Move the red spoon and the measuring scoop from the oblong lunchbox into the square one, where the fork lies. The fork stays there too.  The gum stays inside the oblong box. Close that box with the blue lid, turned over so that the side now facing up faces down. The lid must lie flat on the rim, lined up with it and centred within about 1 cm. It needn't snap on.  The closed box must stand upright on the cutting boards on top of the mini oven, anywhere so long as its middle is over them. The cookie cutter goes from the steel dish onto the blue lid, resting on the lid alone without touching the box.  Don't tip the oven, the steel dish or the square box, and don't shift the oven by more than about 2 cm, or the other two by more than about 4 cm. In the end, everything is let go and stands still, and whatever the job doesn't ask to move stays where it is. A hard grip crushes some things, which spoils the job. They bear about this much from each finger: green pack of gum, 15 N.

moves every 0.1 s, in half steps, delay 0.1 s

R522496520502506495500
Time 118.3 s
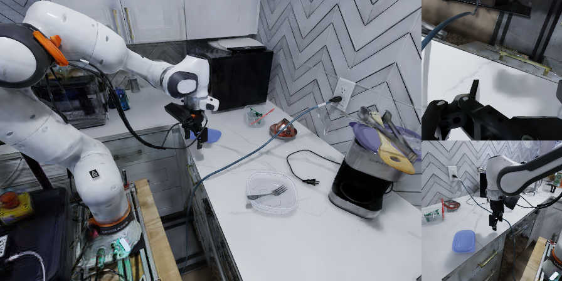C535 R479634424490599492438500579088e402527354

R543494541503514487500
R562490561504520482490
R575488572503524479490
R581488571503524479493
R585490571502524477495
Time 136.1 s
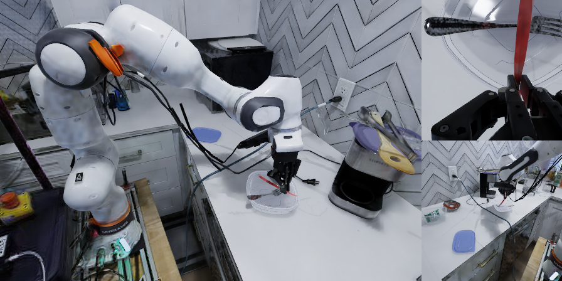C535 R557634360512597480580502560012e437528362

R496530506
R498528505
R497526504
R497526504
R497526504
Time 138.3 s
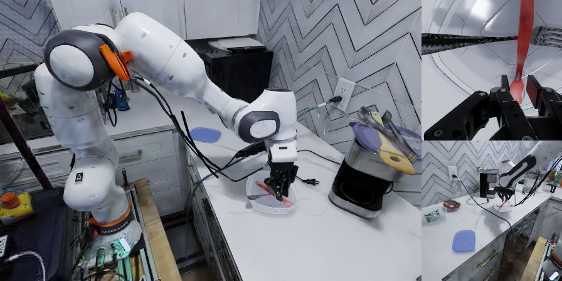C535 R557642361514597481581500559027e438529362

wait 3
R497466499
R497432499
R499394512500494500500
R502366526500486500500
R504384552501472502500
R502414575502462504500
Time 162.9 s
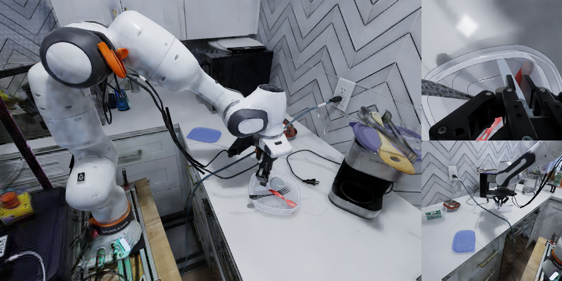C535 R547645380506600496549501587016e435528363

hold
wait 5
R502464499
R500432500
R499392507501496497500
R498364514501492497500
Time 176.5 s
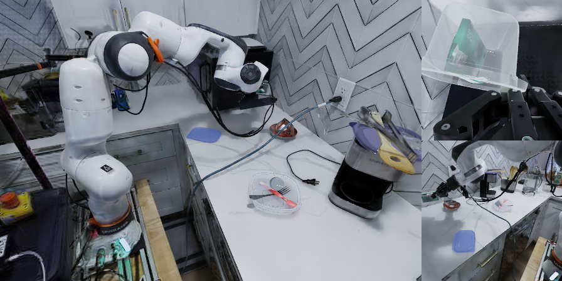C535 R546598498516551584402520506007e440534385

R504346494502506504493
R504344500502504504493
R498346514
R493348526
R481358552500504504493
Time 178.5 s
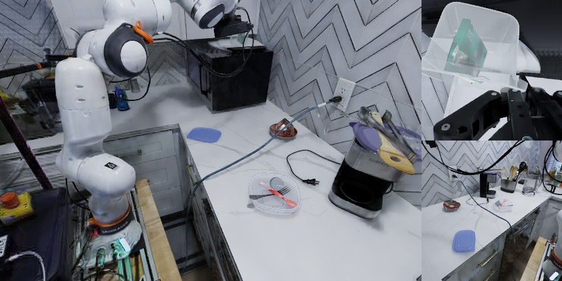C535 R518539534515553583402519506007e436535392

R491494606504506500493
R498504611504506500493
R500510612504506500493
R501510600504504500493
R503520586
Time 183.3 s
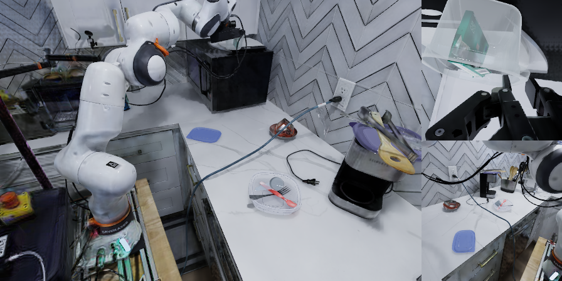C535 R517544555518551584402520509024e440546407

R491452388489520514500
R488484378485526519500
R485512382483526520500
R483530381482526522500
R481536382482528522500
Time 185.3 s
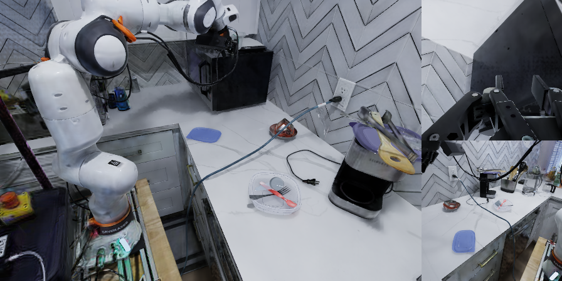C535 R519567502531583547417499556046e428528376

R468572463492506506500
R468574463492506506508
R469576464492506506508
R468588463493506508505
R470568468496504504500
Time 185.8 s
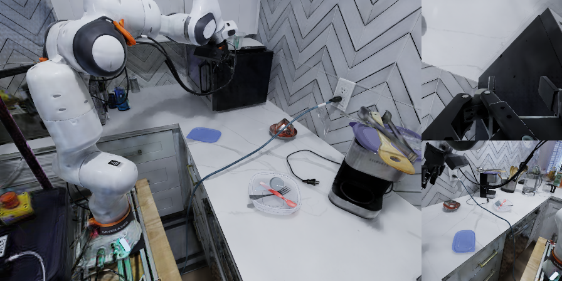C535 R517582497528588539420498561054e428528375

R471570470496504504507
R471574470496506504507
R470586468494506505507
R473568473496504502500
R476572474495504503507
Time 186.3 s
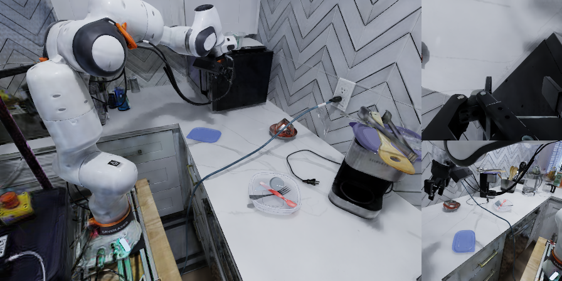C535 R515596492524592532423498564061e428528375

R476578474495506503507
R478590473493506504505
R479572481496504502500
R479576481495506503508
R480580479495506503508
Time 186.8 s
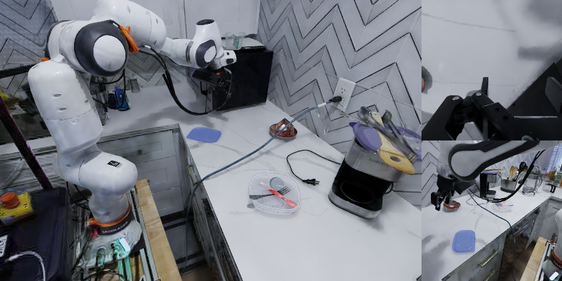C535 R514609488521594526426498568070e429528376

R478590475494508505506
R481572480496504502500
R481574480495504503507
R480572483495504503507
R479572481495506503505
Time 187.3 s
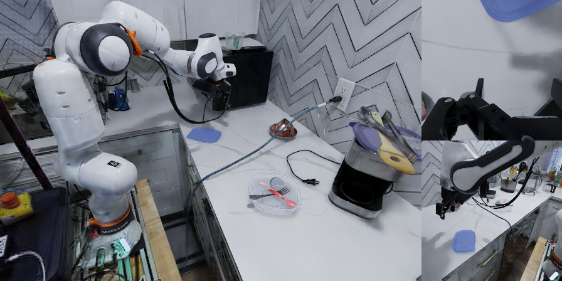C535 R513622484518597519430499571084e430529379

R481568485496504502500
R483552488
R484542490500502500504
R482536491
R482532491501502502500
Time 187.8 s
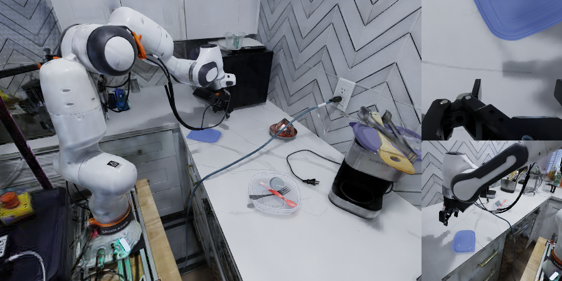C535 R512632481516598514432501573087e431530382

R480530492
R481528494
R479526495503500501500
R480526497
R480524497503502501500
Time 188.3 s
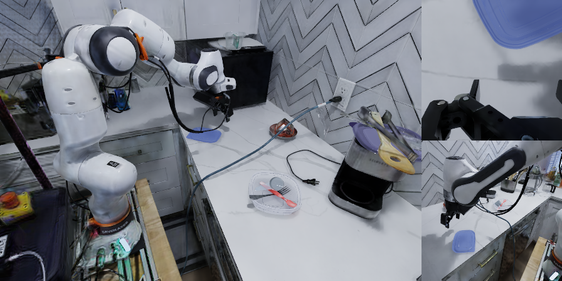C535 R512636480515598512433501574087e432531383

R481520498
R482514500
R482510500
R482508500
R483506502
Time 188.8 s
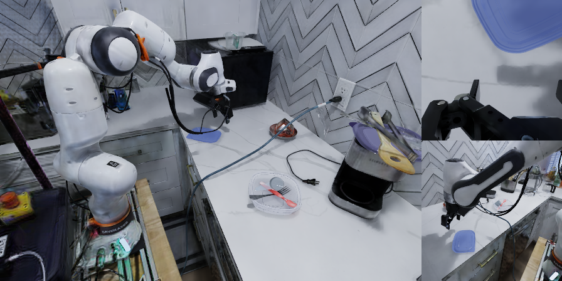C535 R512637480515598511433502575087e432531384

R483506502
R482506500
R485502496
R490498494
R495492494
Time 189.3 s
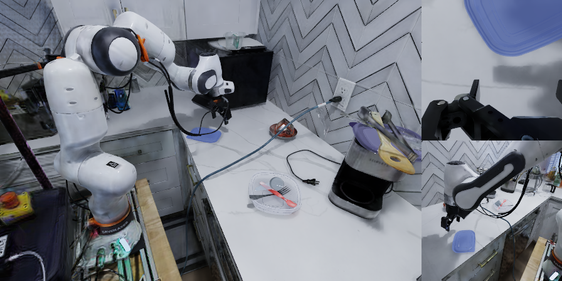C535 R510639480515598513433500574087e432531383

R497492495
R498494496
hold
hold
hold
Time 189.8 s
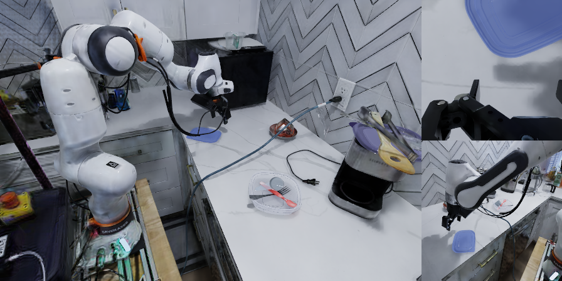C535 R509638479515598514433500575087e432531382

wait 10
R504532504500504500500
R505560506500510500500
R505558506500510500500
R506564508500512500500
R506562508502512499500
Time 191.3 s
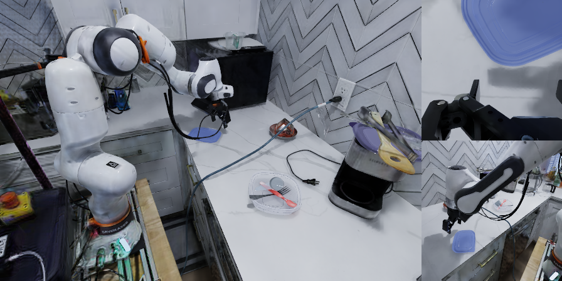C535 R510646479515598512436501576087e433532386

R504554507504510498500
R500548504504506498500
R491530496
R484514490
R477500485
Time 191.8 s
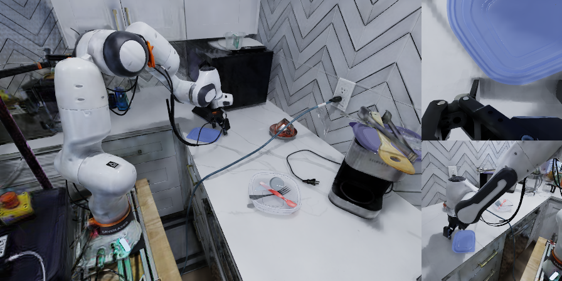C535 R509654480516598511438501578087e434534390

R472494480
R458494479502492499500
R445494476502482499500
R432494476502468499500
R424494473503458501500
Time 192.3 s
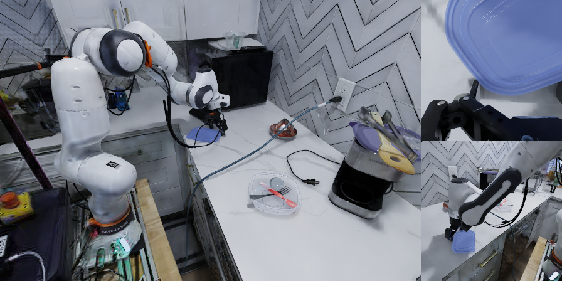C535 R504654478516598513433501575087e433532387

R420494471503452501500
R418494472503452501500
R423496472503456501500
R428496473504460503500
R447496480504472503500
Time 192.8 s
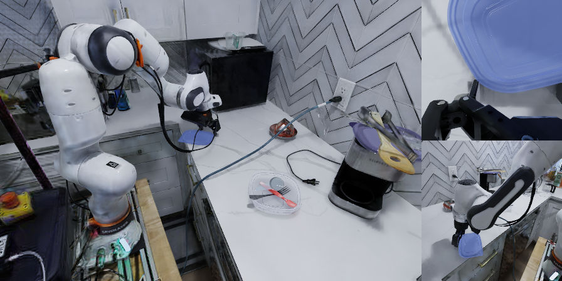C535 R492654475512598516415502553087e430530381

R465494484504484503500
R480470488502494499500
R486448489501500497500
R488436486493510486494
R489434479484522477494
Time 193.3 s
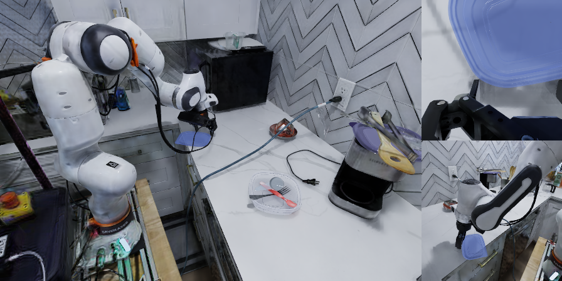C535 R489651474514598516413504549086e427528377

R491436478478530471490
R495440478477534467494
R502444481477536464490
R506446481477536463494
R509448482477538463491
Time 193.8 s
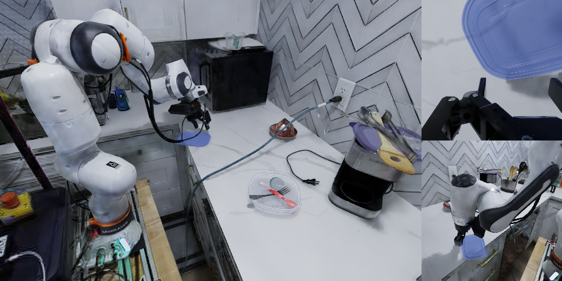C535 R488642471535594497426530561069e424527374

R508448485477538463495
R508450489477536463491
R505454493476536461495
R502458495473534460490
R499462498473532460494
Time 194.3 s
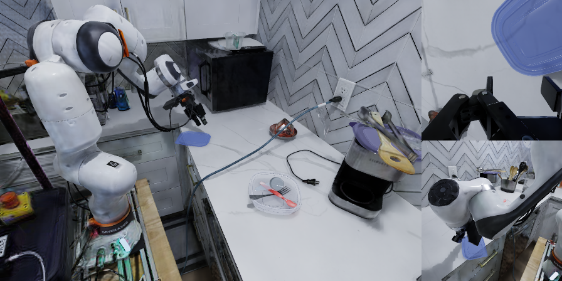C535 R488633466553580473451555567058e422528379

R493466499472528458489
R490470498472526458493
R481474498471520456487
R472478498470514455492
R461488497469502455494
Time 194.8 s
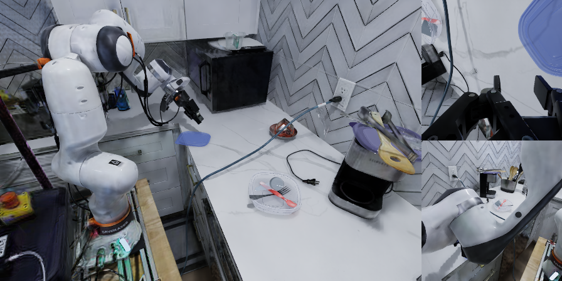C535 R486627463567557452478576560038e422532390

R449496497467494456500
R440506497467484461500
R433514496469476464500
R431522492469466471500
R428528487471460474500
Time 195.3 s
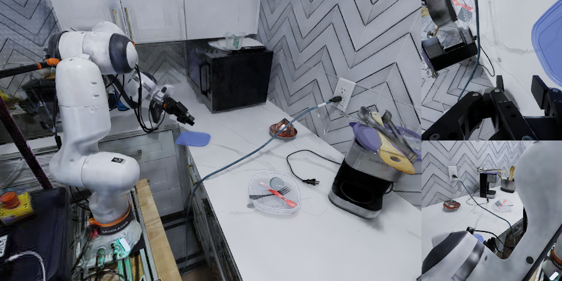C535 R475629463583530452492590542038e419536399

R429530484471456479500
R428530482473454482500
R430528481473454482500
R431528483473454482500
R431530483473454482500
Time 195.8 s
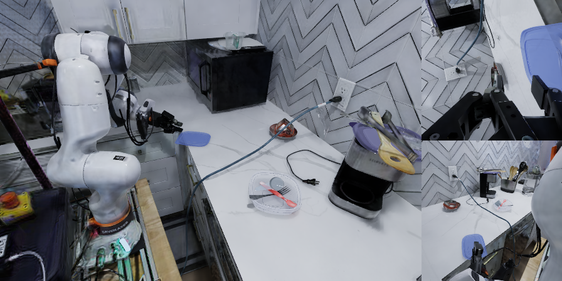C535 R460637462596514475492597523038e413538402

R435530486476456483500
R453520486482468487500
R461516489485472488500
R468510489487476488500
R470510490487476488500
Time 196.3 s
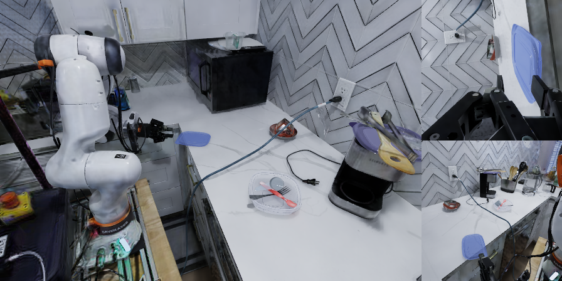C535 R450642461600506497495599510038e409538403

R472508489488480490500
R479506490491484491500
R483502493492488493500
R486502494494488492500
R486502494492488493500
